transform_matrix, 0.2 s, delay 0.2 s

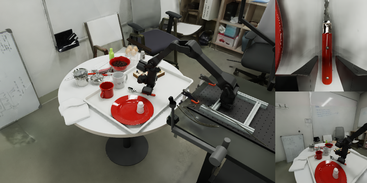R 467 53 23, 9 5 -99, 39 -92 -1, 26. Camera -165 932 915, 49 -60 -63, -77 -64 1
matrix: 0.917 0.388 0.092 0.467 0.385 -0.921 0.051 0.053 0.105 -0.011 -0.994 0.023; gripper: 0.026

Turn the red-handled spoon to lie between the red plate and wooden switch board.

matrix: 0.916 0.390 0.091 0.467 0.387 -0.921 0.051 0.053 0.104 -0.011 -0.995 0.016; gripper: 0.000
